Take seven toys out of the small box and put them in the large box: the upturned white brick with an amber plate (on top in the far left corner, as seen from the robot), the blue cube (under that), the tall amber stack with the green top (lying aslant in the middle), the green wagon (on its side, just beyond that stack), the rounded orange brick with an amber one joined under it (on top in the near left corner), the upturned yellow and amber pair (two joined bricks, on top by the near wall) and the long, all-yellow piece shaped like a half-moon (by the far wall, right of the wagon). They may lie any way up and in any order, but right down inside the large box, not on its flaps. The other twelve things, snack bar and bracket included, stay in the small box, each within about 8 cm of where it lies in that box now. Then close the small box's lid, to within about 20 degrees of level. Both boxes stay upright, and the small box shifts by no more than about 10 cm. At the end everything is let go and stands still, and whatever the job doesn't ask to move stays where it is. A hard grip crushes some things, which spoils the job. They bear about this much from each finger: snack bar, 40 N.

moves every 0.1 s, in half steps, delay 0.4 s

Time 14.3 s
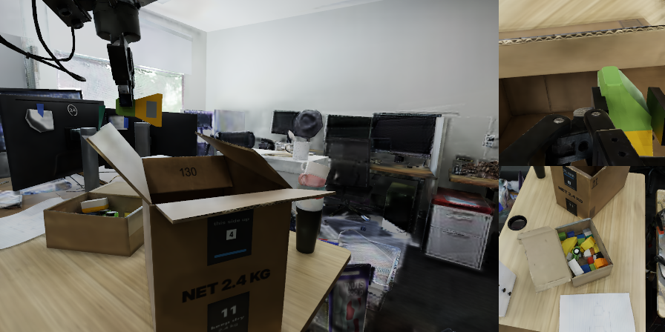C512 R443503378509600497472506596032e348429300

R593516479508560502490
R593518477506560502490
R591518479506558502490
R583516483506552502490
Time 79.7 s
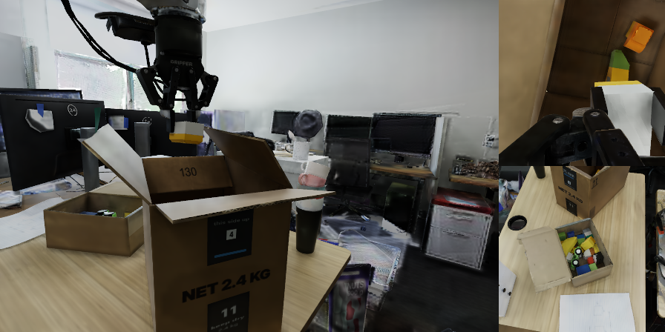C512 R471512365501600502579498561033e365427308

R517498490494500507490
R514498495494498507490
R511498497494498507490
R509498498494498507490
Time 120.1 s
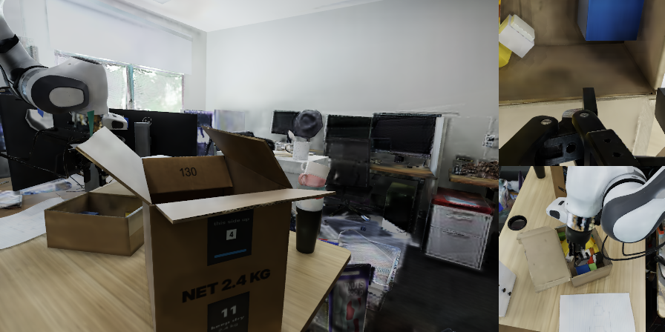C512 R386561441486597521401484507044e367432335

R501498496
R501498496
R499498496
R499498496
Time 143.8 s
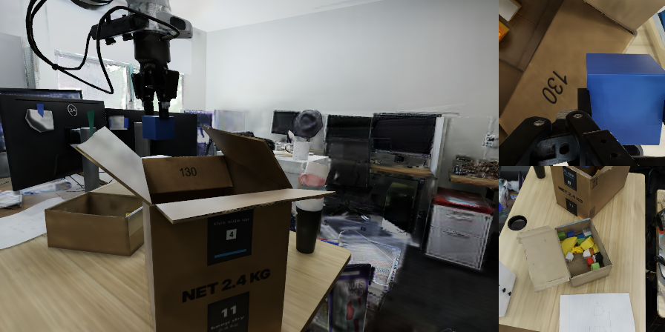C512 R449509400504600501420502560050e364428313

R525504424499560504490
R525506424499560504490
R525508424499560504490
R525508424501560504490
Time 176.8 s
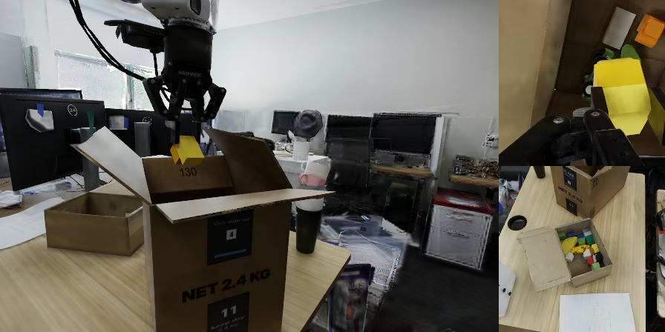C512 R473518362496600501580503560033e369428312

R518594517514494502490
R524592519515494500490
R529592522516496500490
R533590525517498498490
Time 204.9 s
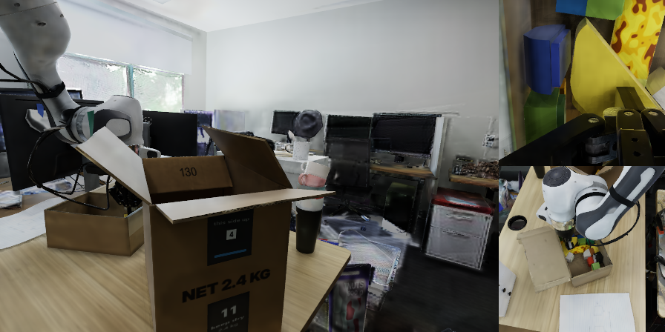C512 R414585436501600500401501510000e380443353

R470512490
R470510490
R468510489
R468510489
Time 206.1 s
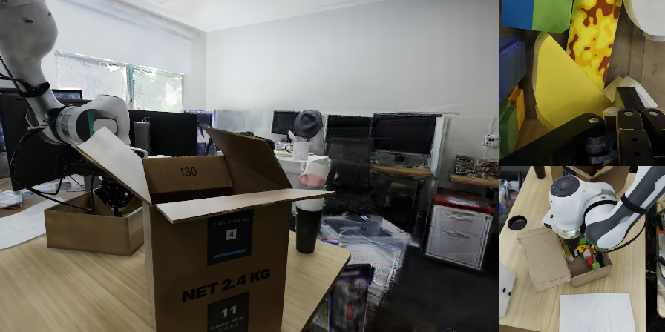C512 R406585434501600500401501510000e377441352

R518390449514510471500
R517420436518510465500
R509460442518510472500
R504488455516508477500
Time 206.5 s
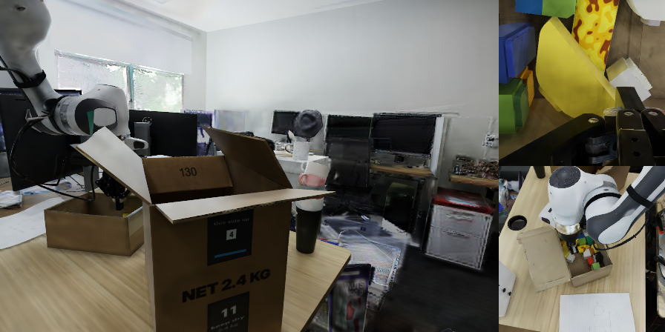C512 R407576436504600503401504511000e375438347

R503504466513506483500
R507508475512504485500
R507508481510504486500
R506504487506504491500
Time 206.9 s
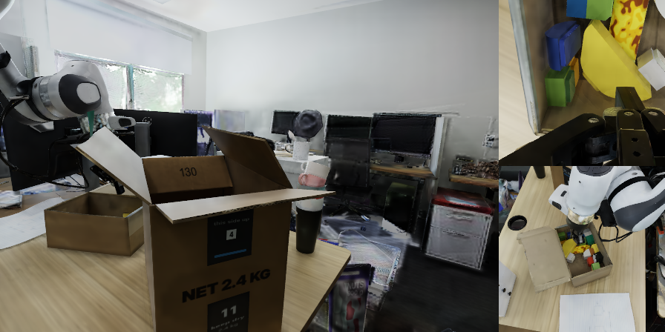C512 R411564430521597510403520516000e370432334

R504500493505502497500
R505496497
R504494499
R504496499
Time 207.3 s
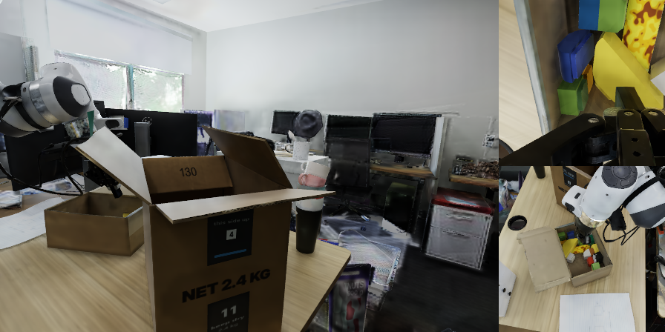C512 R411565426530594515406527520000e369431331

R504496499
R504498499
R505500497
R504500499
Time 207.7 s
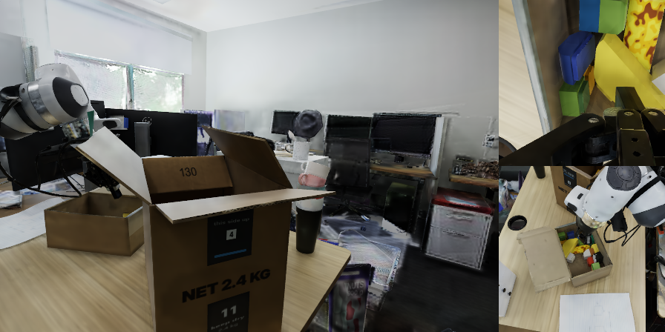C512 R411565426531594516406527521000e369431330

hold
hold
hold
hold
hold
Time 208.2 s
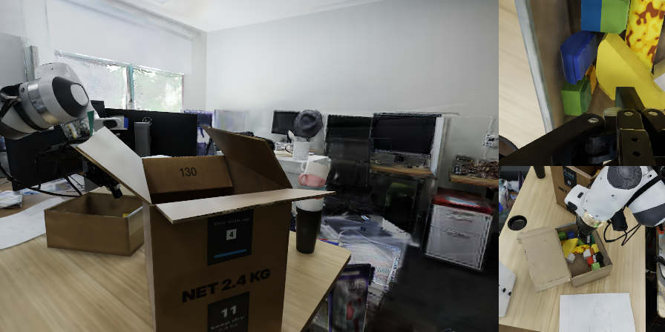C512 R411565425531594517406527521000e369431330

R501530504497504495540
R504552507495508495540
R504558507497510495540
R505566512497510497540
R509564519499510498537
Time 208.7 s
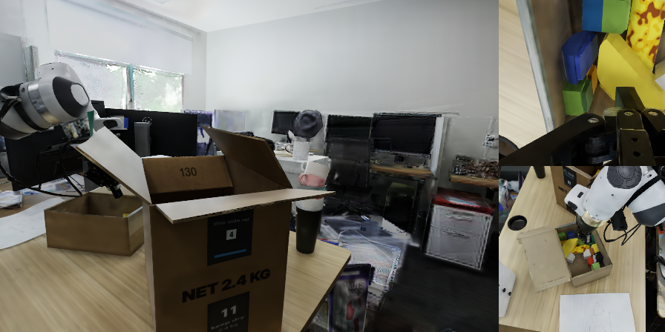C512 R412565425531594517406527521001e369431330

R510560523499510498528
R510554523499510498518
R510546523501508498508
R508540523501506498500
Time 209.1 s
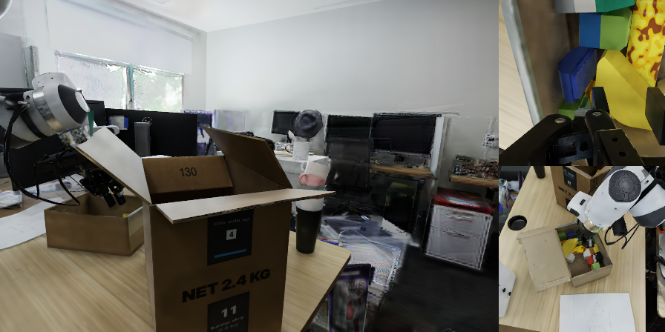C512 R411571424534593514407530522036e371432334

R508536523
R507532520
R507532520
R507532520
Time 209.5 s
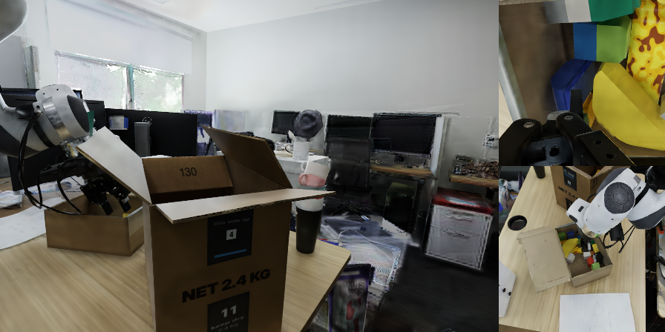C512 R412577424535593513408531525059e373434340

R505526520
R503522519
R503516519
R504514518
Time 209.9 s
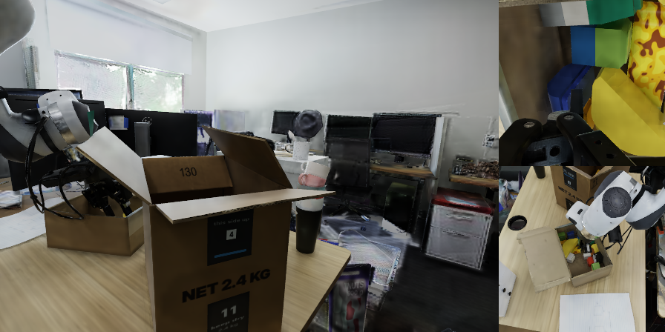C512 R413580424535593512408532525059e374436342

R504512518
R504512516
R502512515
R501510511
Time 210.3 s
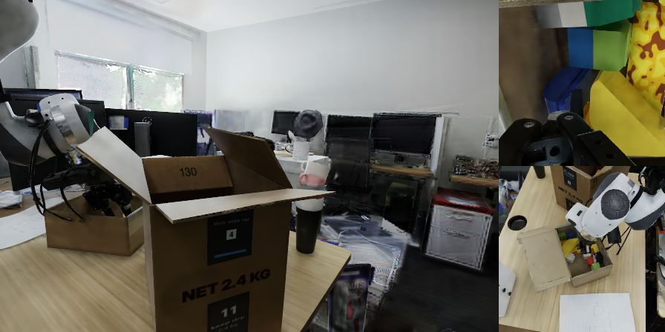C512 R413582425535593512408531525059e375437344

R500506506
hold
hold
R501496498
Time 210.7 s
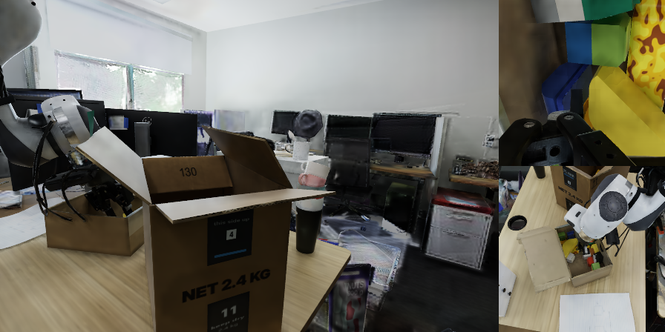C512 R413583426536593512409532526059e375437346

R501496496
R499496496
R499496498
R499496498
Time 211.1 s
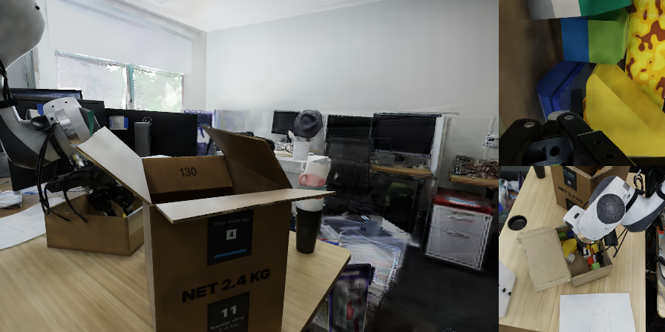C512 R414584427536593512409532526059e375438347

R499496498
R499496498
R499496498
R501502498
R502508499
R502512499
R502516499
R502522501
R502526501
R501530502
R503530503
R505530505
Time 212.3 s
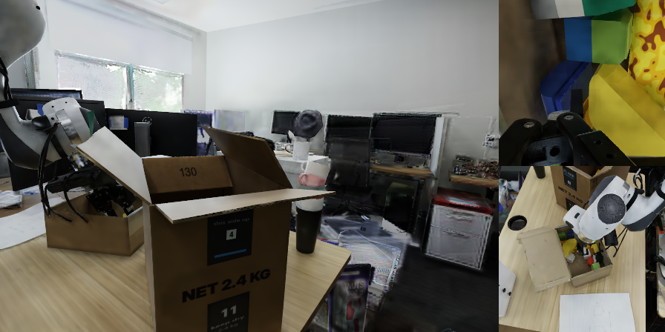C512 R414584427536592513409532526059e375438347

R504530507
R504526509
R504520509
R502516509
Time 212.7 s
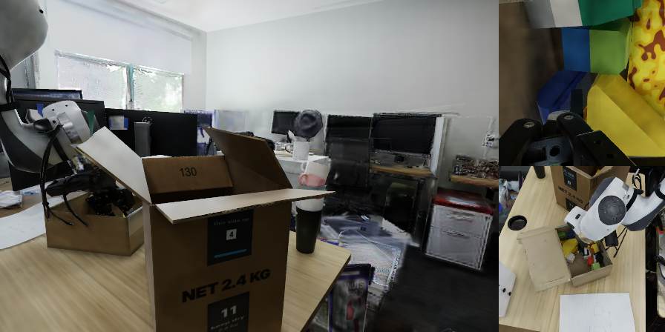C512 R414586426536592512409532526059e376439348

R502514509
R502512509
R502512509
R502512509
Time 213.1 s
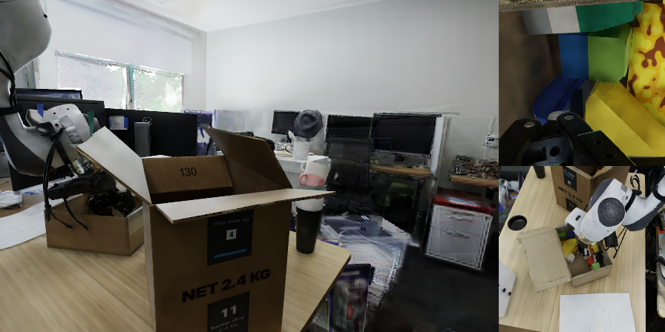C512 R414588426536592512409532526059e377440350

R502510507
R501506504
hold
hold
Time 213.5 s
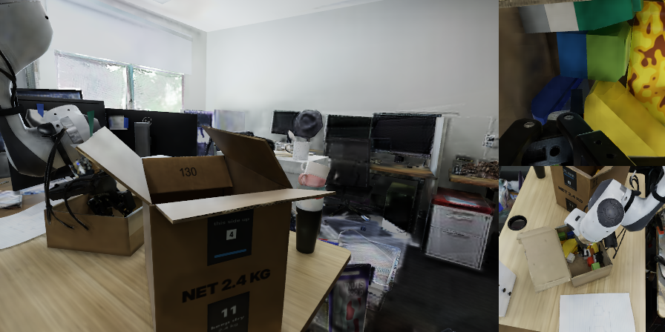C512 R414589427536592512409532526059e377441350

hold
R501496498
R501496498
R501496498
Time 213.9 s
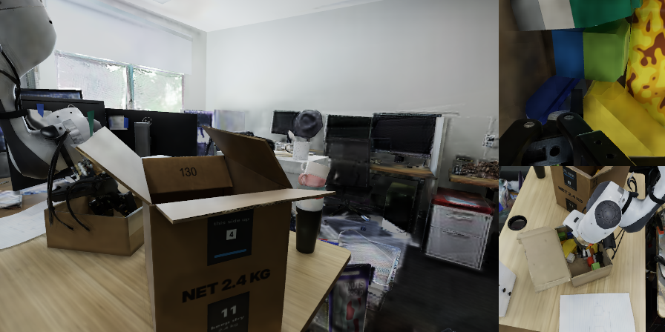C512 R415590427536593512409532526059e377442352

R499496498
R499496498
R499496498
R499496498
R495496497
R491496495
R485496494
R481496495
R477496494
R473496491
R472496488
R472496488
R473496486
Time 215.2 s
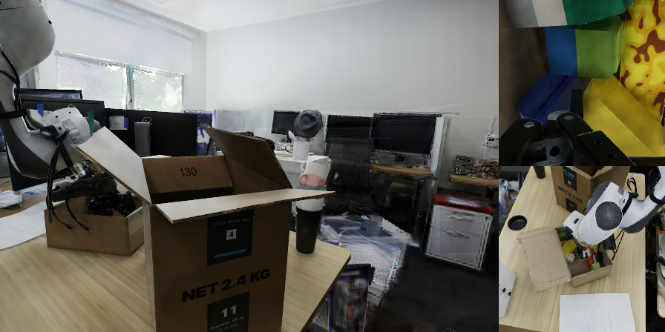C512 R413590428536593513409532526059e377442352

R475496487
R481496487
R487494488
R491494487
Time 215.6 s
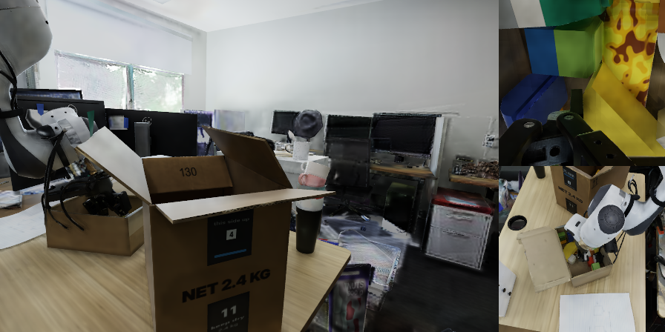C512 R410590428535593513409531526059e376441352

R493494486
R495480486
R498466485
R496442482
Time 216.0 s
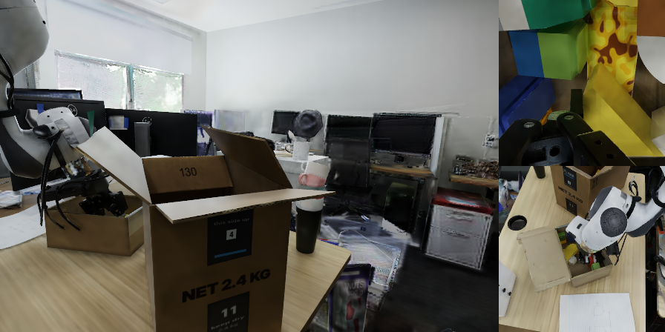C512 R407590428535593514408531526059e375441352

R497426481
R501414482490490506500
R507410483486478513500
R512410485484468521500
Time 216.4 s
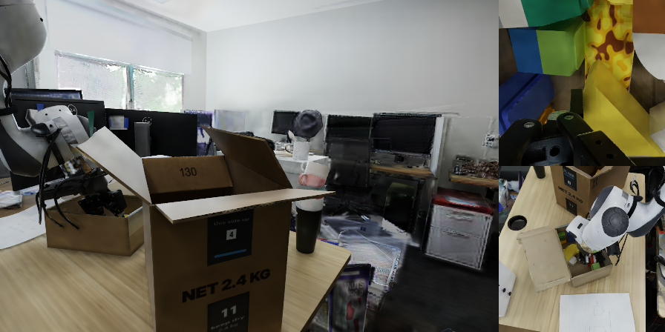C512 R407588429535593514409531527059e374440350

R515412483483462524500
R512430485483458524500
R508446486481456524500
R506462491482454522500
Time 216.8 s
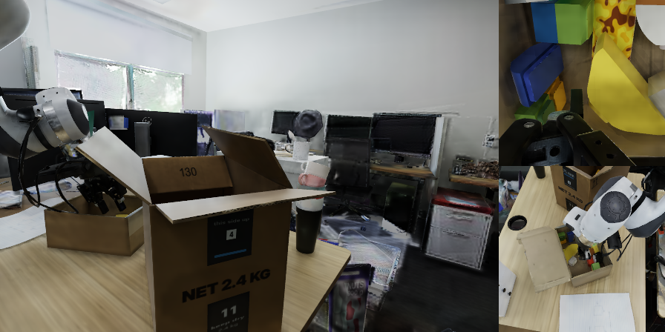C512 R406577430531594514406527522059e372435342

R506472500484452523500
R509486506484452523500
R510498509484452523500
R506504510487466517500
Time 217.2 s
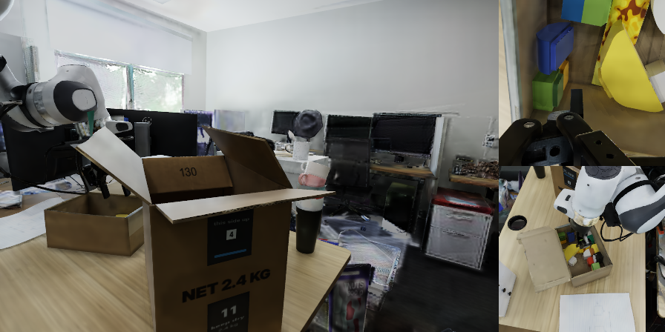C512 R409566429517598512402517503059e370432334

R505514514487466517500
R504520518487466519500
R502520517489470520500
R502516517492480514500
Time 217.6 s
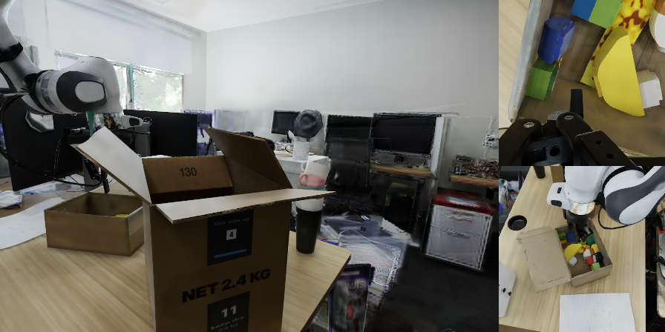C512 R411563428507599508402508480059e370432333

R500512515495488511500
R495510511497492510500
R494508509497494510500
R494506509497496510500
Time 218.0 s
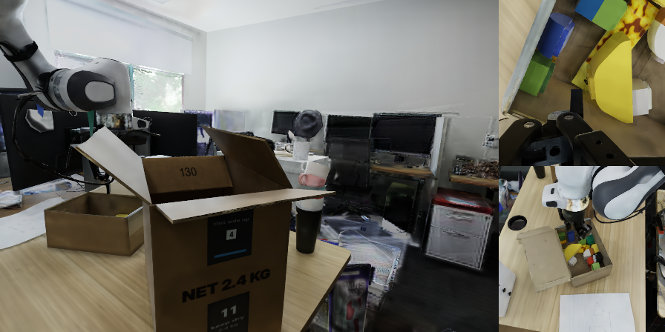C512 R412564429501600504406502467059e372433336

R498506508498498508500
R500504506
R501504504
hold
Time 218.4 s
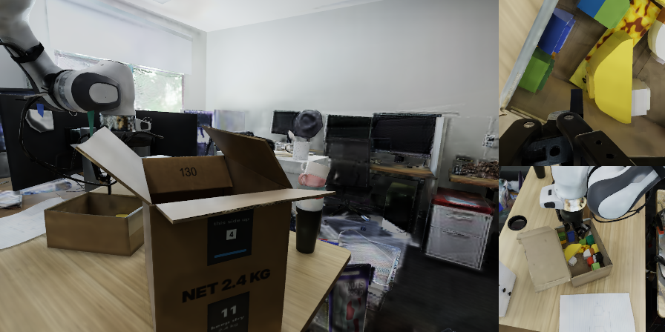C512 R412565430498600503407500463059e373434338

hold
hold
hold
hold
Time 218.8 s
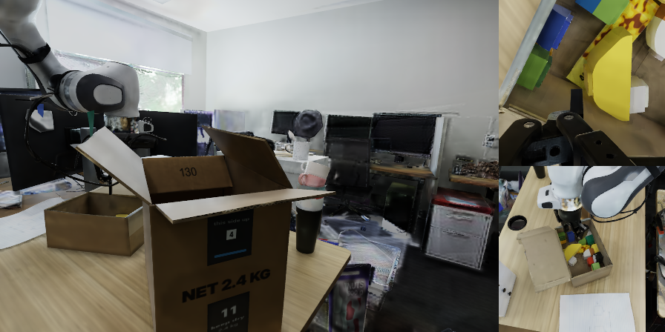C512 R412565431496600502407497462059e375434339

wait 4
R496526501507496489500
R492550506513494483500
R492556506515492483500
R488564505513494483500
R492562506512496485500
R496556507512498485500
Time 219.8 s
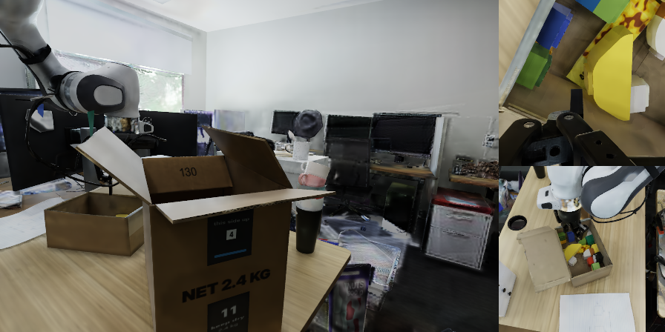C512 R412566431496600503408498462059e375435340

R496548507511498489500
R498540506509498490500
R502534507506498491500
R502530507506500493500
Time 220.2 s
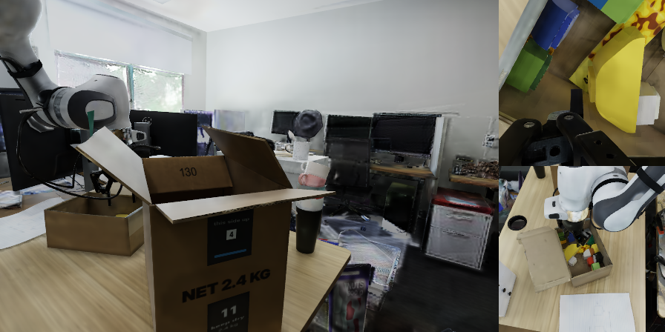C512 R410574432503600508409506458059e375436342

R502528507506500493500
R502528507506500493500
R502528507506500493500
R500522506506500493500
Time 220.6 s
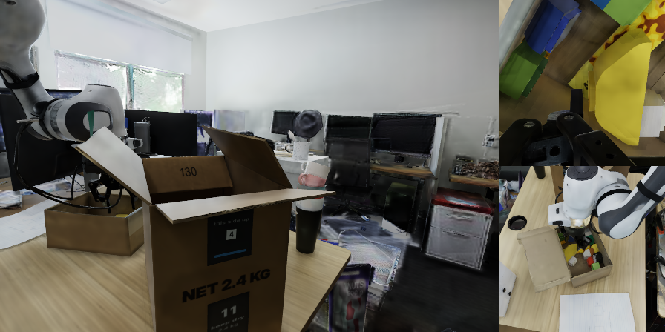C512 R410579432505599510410509457059e377437345

R498518506505500495500
R499512504505500495500
R499508504505500495500
R501508504505500495500
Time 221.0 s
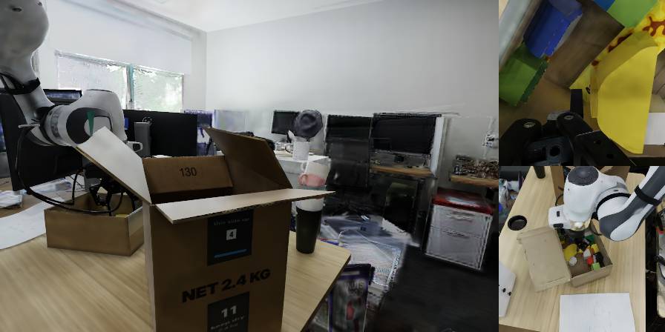C512 R410582432506599511410511457059e378438346

R499508504505500495500
R498508501
R498506499
hold
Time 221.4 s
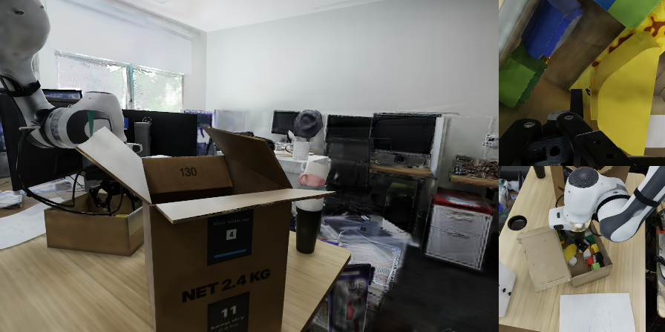C512 R410583433507599511410511457059e378439347

hold
hold
hold
hold
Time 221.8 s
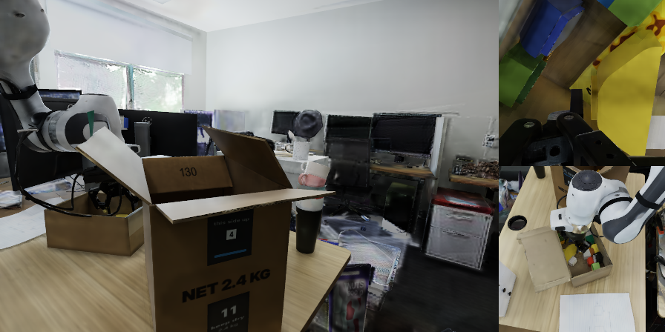C512 R410584433509599513411513457059e378439348

hold
R501504502
R501508504
R503514505
R503518505
R503522505
R502522507
R502522509
R504522509
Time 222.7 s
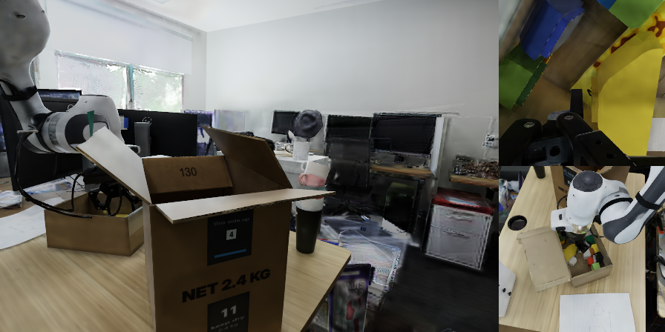C512 R410585433509599514411514457059e378440348

R504522509
R506522510
R505516512
R505510512
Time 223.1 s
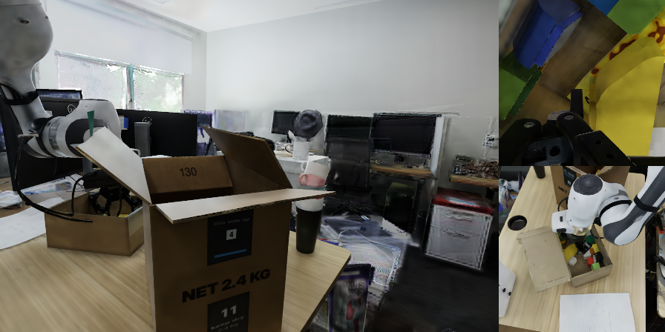C512 R410587432509599514411514457059e379441350

R505506512
R503504511
R503502511
R503504511
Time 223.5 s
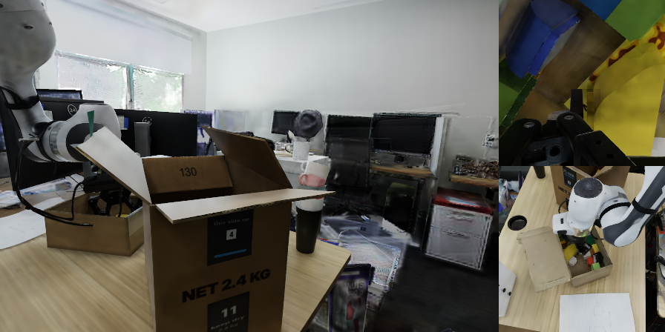C512 R410590432509599513411514457059e379442352

R504504509
R503504505
R501502502
hold
hold
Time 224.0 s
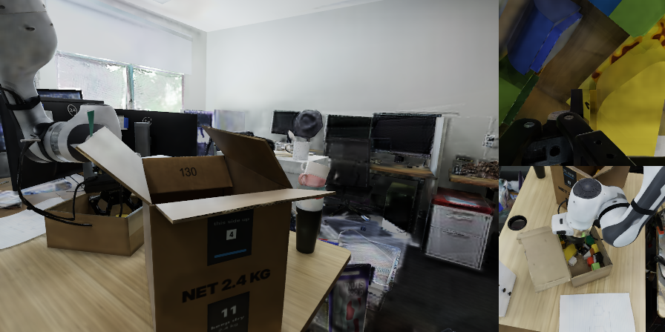C512 R410590433509599514411514457059e379442352

hold
hold
R499498498500500500460
R501498498500500500460
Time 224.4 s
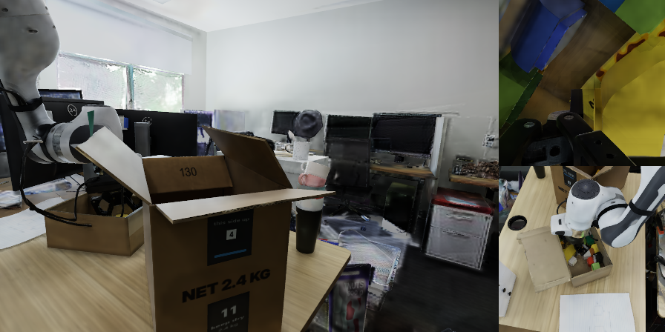C512 R411590434509599514411514457059e380443353

R501498498500500500460
R501498498500500500460
R499498498500500500460
R499498498500500500460
R499498498500500500460
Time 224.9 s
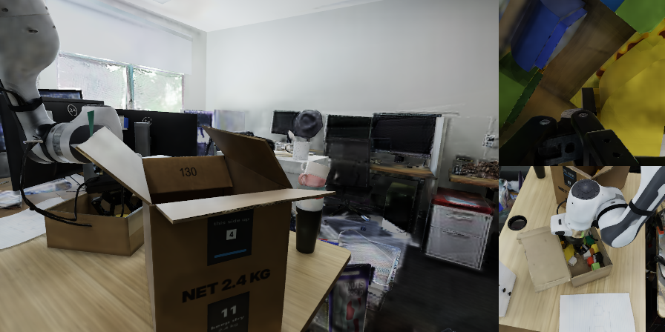C512 R411590434509599514411514457044e380443353

hold
hold
hold
hold
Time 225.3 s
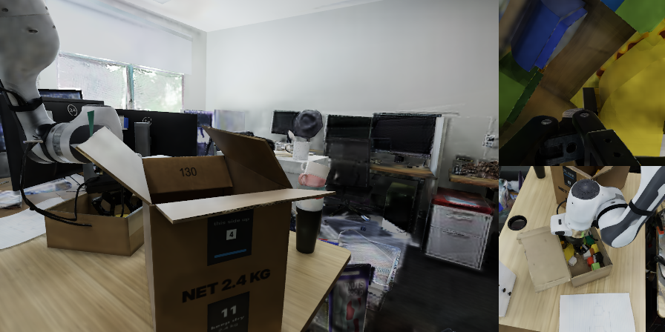C512 R411590434509599514411514457043e380443353

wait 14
R503490497
R504478493
R510444484
R514414477
R521380466
R523354461
R525344455497508503490
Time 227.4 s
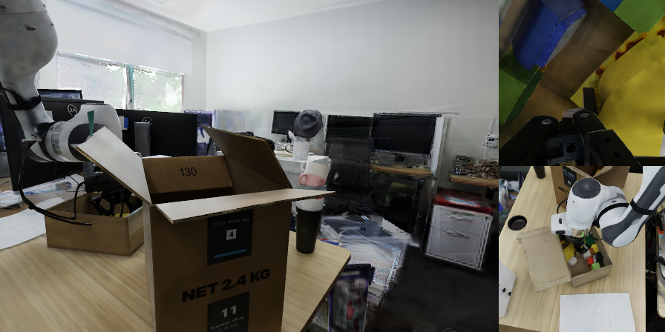C512 R411589434509599514411514458043e379442351

R527342453497516505490
R526362455497530505490
R529380460496540507490
R532404467496548507490
